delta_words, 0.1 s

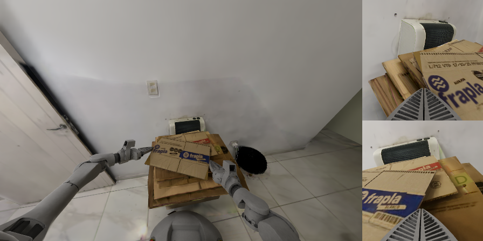R 191 629 402, -18 47 86, 98 19 10, 0. L -232 642 532, 61 45 65, 79 -24 -57, 0. Base. Camera 1504, -1 58 81, 100 1 0

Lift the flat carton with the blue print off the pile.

R left 14 up 1 near 3 ccw 1 tipleft 2 L right 11 down 1 near 7 tipnear 1 cw 1 tipright 1 B500500502
